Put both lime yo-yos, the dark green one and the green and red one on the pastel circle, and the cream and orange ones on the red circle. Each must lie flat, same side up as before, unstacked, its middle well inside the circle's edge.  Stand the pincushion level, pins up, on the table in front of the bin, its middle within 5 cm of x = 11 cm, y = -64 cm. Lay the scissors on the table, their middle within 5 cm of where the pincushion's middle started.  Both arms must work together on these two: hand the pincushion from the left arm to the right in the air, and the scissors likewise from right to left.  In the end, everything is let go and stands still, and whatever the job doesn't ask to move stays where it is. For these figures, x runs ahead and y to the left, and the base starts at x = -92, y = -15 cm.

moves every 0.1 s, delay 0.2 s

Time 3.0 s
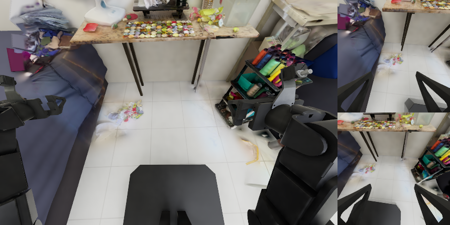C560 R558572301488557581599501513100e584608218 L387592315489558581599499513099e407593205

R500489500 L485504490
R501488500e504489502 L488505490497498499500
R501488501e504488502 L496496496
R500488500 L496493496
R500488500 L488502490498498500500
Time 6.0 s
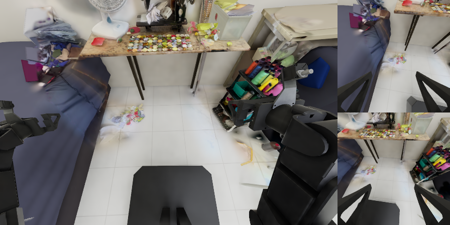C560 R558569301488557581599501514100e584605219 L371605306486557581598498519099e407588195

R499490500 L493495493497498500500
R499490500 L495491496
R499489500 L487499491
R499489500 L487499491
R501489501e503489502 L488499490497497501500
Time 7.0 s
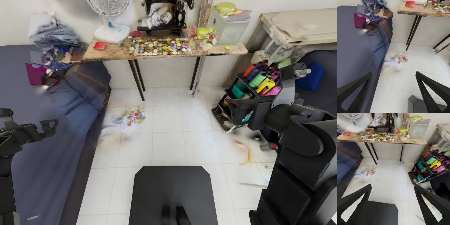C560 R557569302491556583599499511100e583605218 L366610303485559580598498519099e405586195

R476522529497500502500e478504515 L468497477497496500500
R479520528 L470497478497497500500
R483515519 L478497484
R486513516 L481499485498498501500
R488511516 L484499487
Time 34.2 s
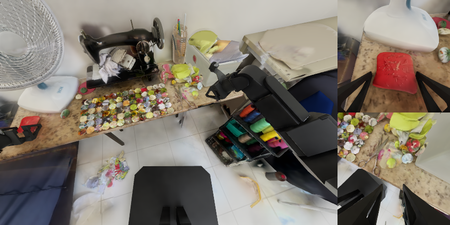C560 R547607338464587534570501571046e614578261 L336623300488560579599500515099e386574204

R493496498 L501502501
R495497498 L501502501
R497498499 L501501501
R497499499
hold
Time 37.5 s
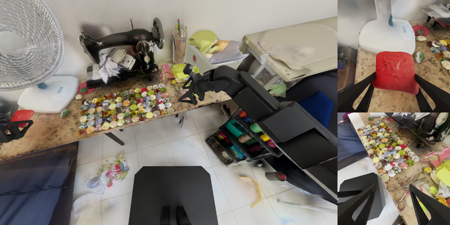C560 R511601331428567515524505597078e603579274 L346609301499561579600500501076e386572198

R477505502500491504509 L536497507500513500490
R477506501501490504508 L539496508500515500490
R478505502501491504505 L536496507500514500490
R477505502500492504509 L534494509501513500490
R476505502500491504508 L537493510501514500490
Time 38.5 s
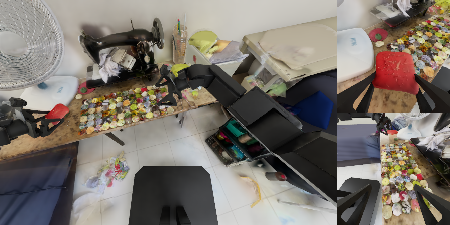C560 R485598327414551489487500599099e584579287 L380609307535562570590499456076e384571203

R507507504 L537492511502515500490
R506507503 L536492510502514500490
R505506503 L535492510501513500490
R504504502 L537492510501515500490
R503503501 L536492511502514500490
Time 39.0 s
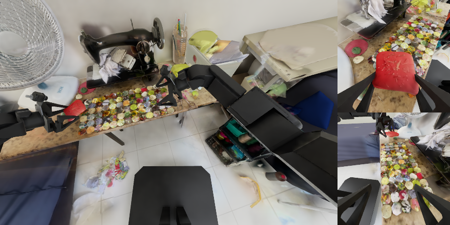C560 R486599328415551490488500599099e584579287 L397608311550562561577499437076e382571210

R503502501 L535492511502513500490
R503501500 L537494509501514499490
R502501500 L537494509501514499490
L536494509501514499490
L538494509501514499490
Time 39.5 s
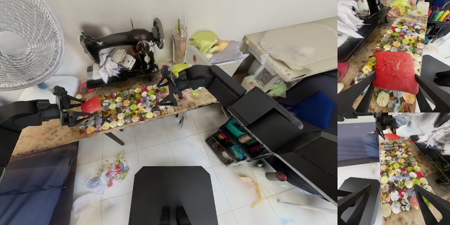C560 R487600328415552490489500599099e585578287 L413607316563562547560500420076e381571221

L536495510501512499490
L538496509501513498490
L540497508500514498490e504498532
L537496510500512497490e504496532
L535497508500513499490
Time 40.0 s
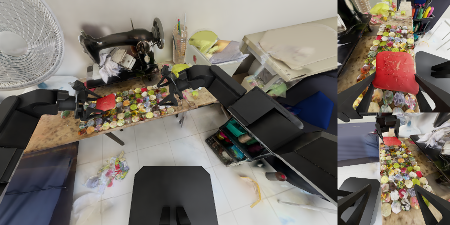C560 R487600328415552490489500599099e585578287 L430605319572563531539501408076e382572234

L536497509500514499490
L538496509500513497490
L538497508500509498490
L537498507500507499490e510499525
L539497506500508498490e510498525
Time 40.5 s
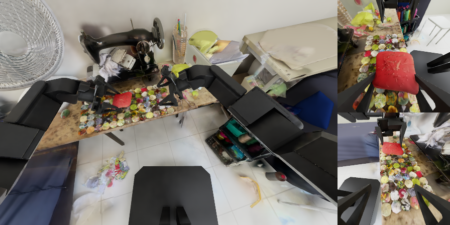C560 R487600328415552490489500599099e585578287 L446604323577562515518501402076e386571249

L526496504501506499490
L522497504
L521499502
L525498501
L524495500e505500509
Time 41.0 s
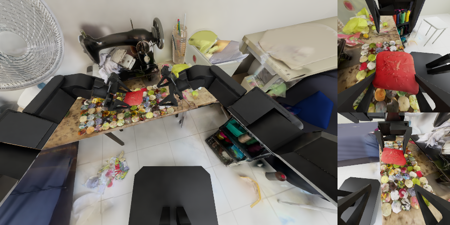C560 R487600328415552490489501599099e585579287 L458604325578561509512500401076e389571257

L519494501e503498508
L514495500
L512495501
L513495501
L515495501
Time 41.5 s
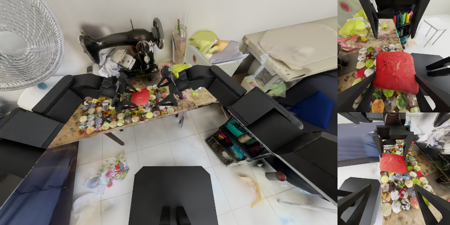C560 R487600328415552490489501599099e585579287 L464605326578561509512499401076e391572259

L516495501
L513495500
L510494499
L506494500
L506495500
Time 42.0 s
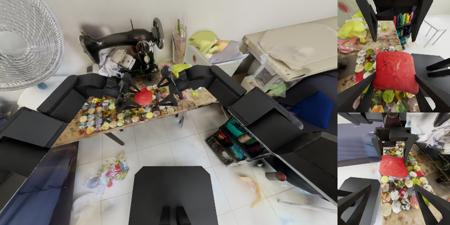C560 R487600328415552490489501599099e585579287 L468605326578561509511499401076e393573260

L506495500
L506495500
L505496500
L503497500
L501498500
hold
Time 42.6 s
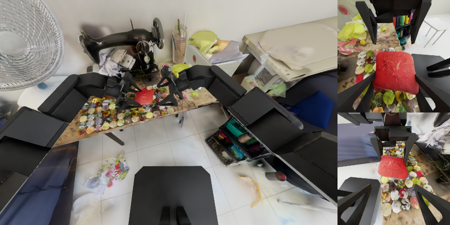C560 R487600328415552490489501599099e584579287 L469604326579561509511500401076e393573260

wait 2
R489504499
R480507498
R474506496
R481504496
R487504498
R489505499
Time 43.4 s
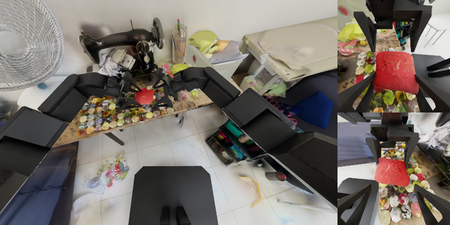C560 R481602328415552491489499599099e580580287 L469604326579561508510500401076e393573260

R486504497
R486502496
R489503497
R490503498
R490502498
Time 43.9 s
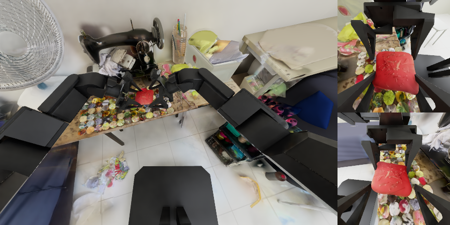C560 R477603328415552491489500599099e577581287 L469604326579561508510500401076e393573260

R489502498
R492501498
R494501498
R497500499
R497501499
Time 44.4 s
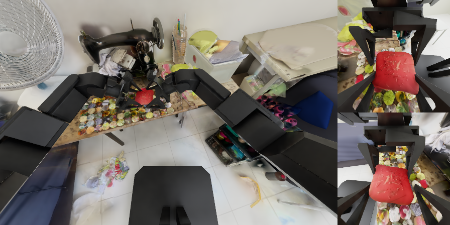C560 R474603327415552491489500599099e574581288 L469604326579561508510500401076e393573260

R497500499
R497501499
R497499499
hold
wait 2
R500499500500501500463
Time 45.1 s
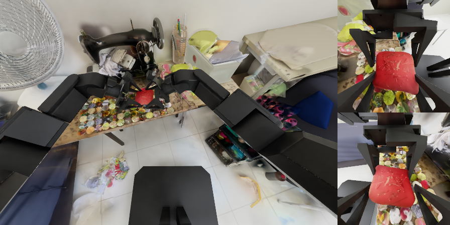C560 R473604327415552490489500599099e574581288 L469604326579561508510500401076e393573260

R500499500500501500463
R500499499500500500476
R500499499500500500487
R500499499500500500487
R500499499500500501487
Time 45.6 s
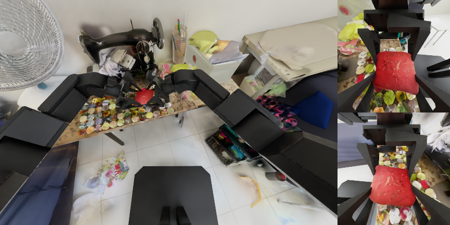C560 R473604327415552491490501599075e574581288 L469604326579561509511500401076e393573260

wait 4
L500500500500500500525
L500500500500500500525
L500500501499499500519
R501498502 L500500501
R501497502
R500498502
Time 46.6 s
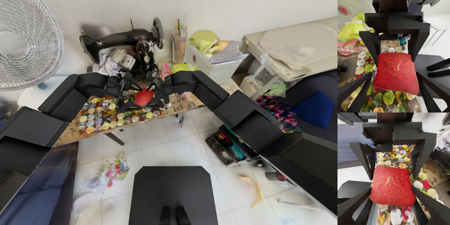C560 R473605326415552490490502599075e574582287 L469604326579561508510500401099e393573261

R500497502
R510497503 L492495500
R520498503 L485491499
R533498506 L476488499
R541498508 L470486498
R538497508 L474487498
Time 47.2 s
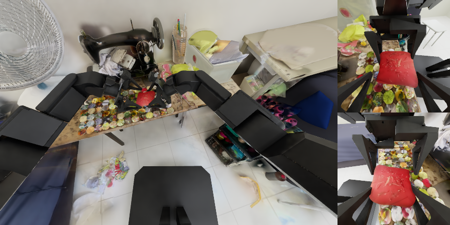C560 R476605326415552489488501599075e577582287 L467601326580560508510499401099e392572260

R536498507501508500490 L484493499
R535498506501515500490 L494498499
R529500499500512501490 L498500499
R529502497500511501490 L498500499
R532498503500514501490 L497500499
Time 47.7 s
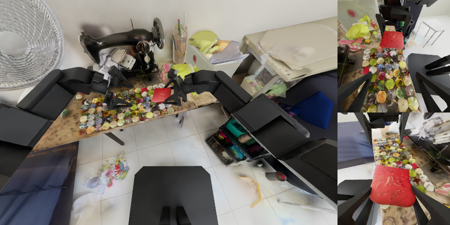C560 R494605330415553501502501600075e590582280 L460598326579561509511500401099e387567259

R529499500501511500490 L497499499
R528501499500511500490 L510504507500496501492
R525499501501512501490 L523508514500492502492
R530500500501512500490 L535510514500493501495e518515511
R522501500500508499490 L528505505e513510508
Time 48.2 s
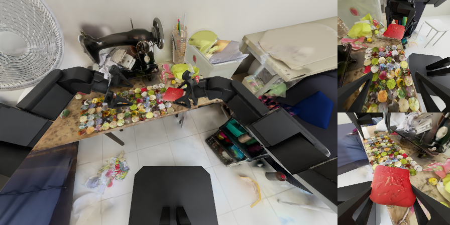C560 R507606332417552519523501597075e599585269 L461598328577562513516500401094e388567259

R521499500500508500490 L524509505499497501491
R523498502501511501490 L526509515499492502491
R532503500500513500490 L538510515499492500495
R522502499500507499490 L527506506500497499500
R520499501501507499490 L524506505499496500491
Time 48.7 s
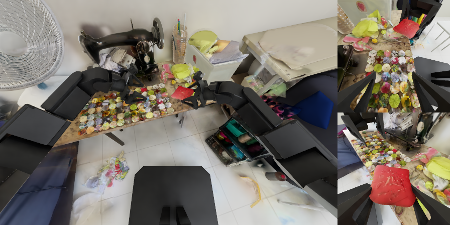C560 R518607334422552534541501591075e605587259 L473602336573564522529499404081e395573263

R524498505501511500490 L525511513499492502491
R531501503500513500490e507504475 L538511513499493500495
R521503499500508499490e504503482 L528508505499497499500
R519500501500508500490 L522510507499495501491
R524499504500511500490 L522513514498491503491
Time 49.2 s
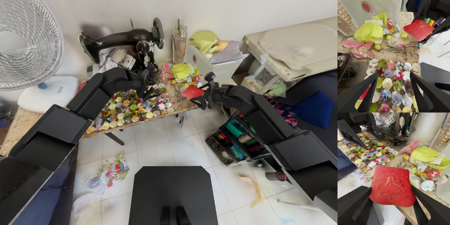C560 R529608335429552547556501583075e609588251 L487605342570565530539500408072e406580268

R532501505500513499490 L537512514498492500495
R521501502500507499490 L527510506498496500500
R520501503501508500490 L522511508498495500491
R526500506501511500490 L522513516498492502491
R531503505500513499490 L534514517498491501495
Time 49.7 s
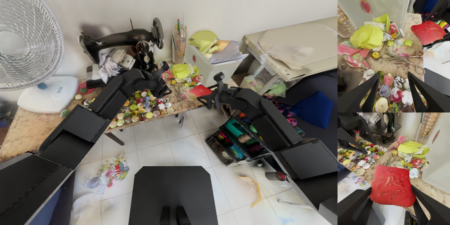C560 R539608338438552558569501573075e611589245 L498609347565567537550500413061e417585272

R519501502500508499490 L527508509499496500500
R519500502500508500490 L523509509498495500491
R525500505500511500490 L521513516498491503491
R531501506500513499490 L534513517498491502495
R518500503500507500490 L528507508499496500500
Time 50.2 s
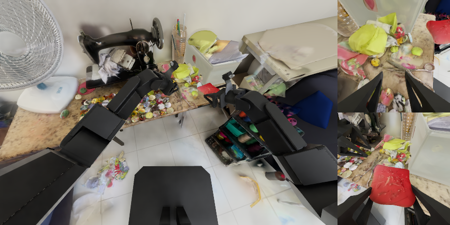C560 R550609341449552568581501559075e611590240 L508613355557569545562500421046e428588275

R520501504500509500490 L510505502
R531503507500515500490 L496505502
R527502505500512500490 L495505502
R522507507500511501490 L495505502
R526512512499513501490 L495504502
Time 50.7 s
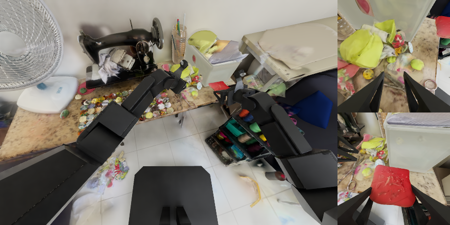C560 R564610345465553578591500541075e611591237 L517615357555569547565499424043e437589278

R522514509498511501490 L496503502
R519517510499505501490 L497502501
R515516513
R518518513498502500490
R516511514
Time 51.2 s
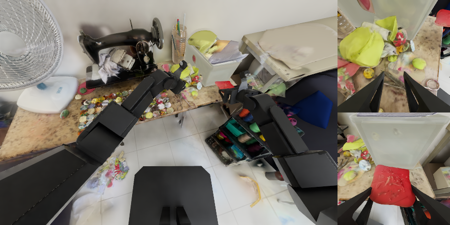C560 R572614349475552582596500529075e609592236 L516616358554570547566499424043e437589278

R512507512
R510506509
R507506506
R504505504
R503507503
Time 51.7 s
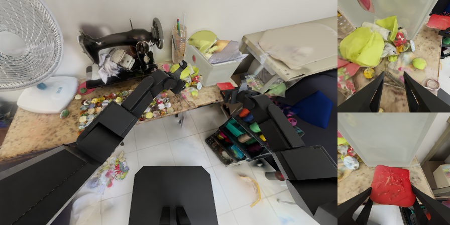C560 R577619353476552582596501528075e609591239 L516616358554570547566499425043e437589278

R501507503
R501508503
R501508503
R501505503
R500502503
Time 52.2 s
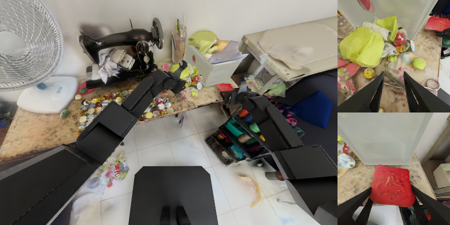C560 R578622353476552582596501528075e609591239 L516616358554570547566499425043e437589278

R500500503
R500500503
R500500502
hold
hold
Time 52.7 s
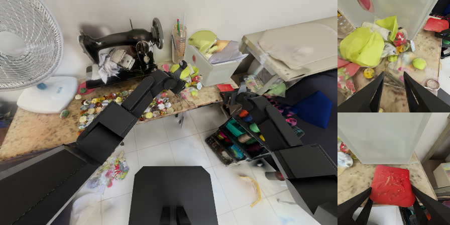C560 R578623354476552582596500528075e609591239 L516616358554570547566499425043e437589278

hold
hold
R499499500500500500525
R499499500500500500525
R499499500500500500519
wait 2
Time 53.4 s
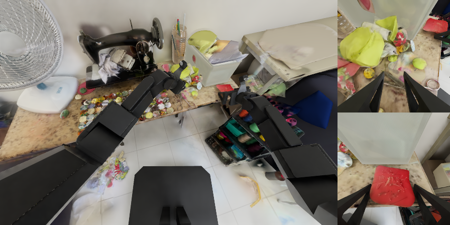C560 R578623354476552582596500528098e609591240 L516616358554570547566499425043e437589278

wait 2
R499495500
R499491500
R501484495
R503477490
R507473479
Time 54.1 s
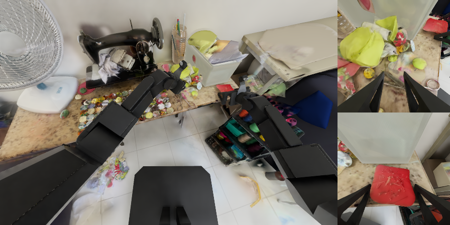C560 R578623354477554581596500527099e610591239 L516616358554570547566499425043e437589278

R515475469
R516478467
R503480478499493498492
R493485486497485497492
R492487492497483496487
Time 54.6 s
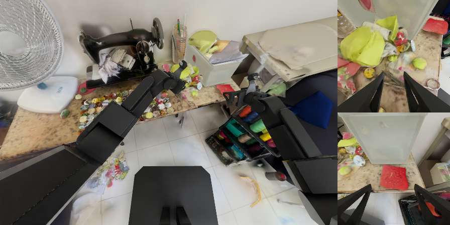C560 R579613345474553581595501530098e614589232 L516616358554570547566499425043e437589278

R492487495497483496492
R492488497497484496488 L509503512
R496493496497486495492 L518505521
R500497497497490497500 L521505522499501501500
R499496496496489497492 L526503515
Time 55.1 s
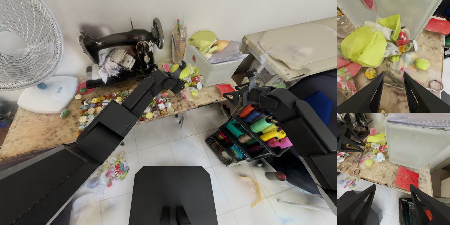C560 R571607340454558567582499558077e622581236 L516618361554570548567500426043e438588279

R497496496496487496492 L520508511
R502495500498492496500 L514508506
R502496499497492497492 L511503504
R498497495496489497492 L510500503
R500495499497491497500 L511498503
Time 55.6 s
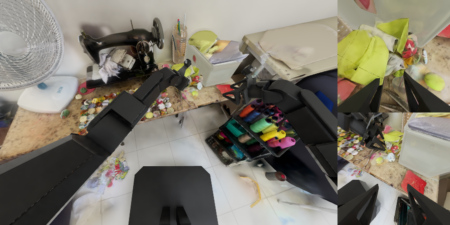C560 R566604338443563553568499574064e625576242 L522621368553570547566499425043e446584286

R505497500498496498500 L511497500
R505500499498497498492 L509498499
R503499497498495498492 L508498500
R502496499498493498500 L508500499
R503496499498493497500 L508500499
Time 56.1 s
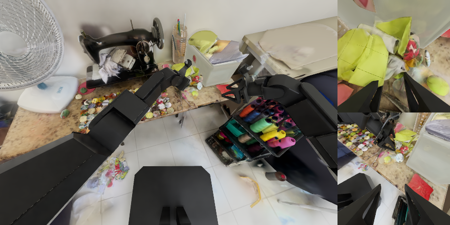C560 R562603336438566542556500583052e626573248 L523622369553570547567499425043e447583287

R504497500498496497500 L509499499
R506499499 L508498499
R507500500 L508497499e502495505
R508501499 L509495499
R508501500 L507495499
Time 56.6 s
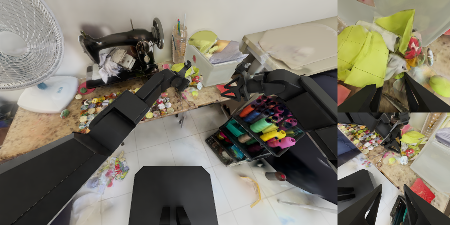C560 R560601336436568535548500588049e626571252 L523624369553571547566500425043e447583287

R508500500 L505495500
R508500500 L503496501
R506499500 L503496501
R503500500 L503497500
L503499499
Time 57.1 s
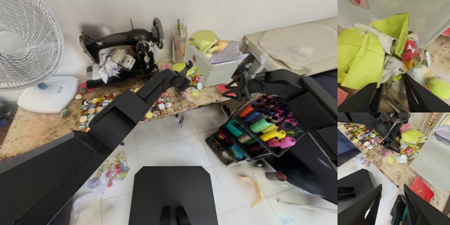C560 R562601336436569535549500587049e626570251 L524623368553570547566500424043e447582288

L502500499
L502499499
hold
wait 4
L500499500500500500467
L500499500500500500467
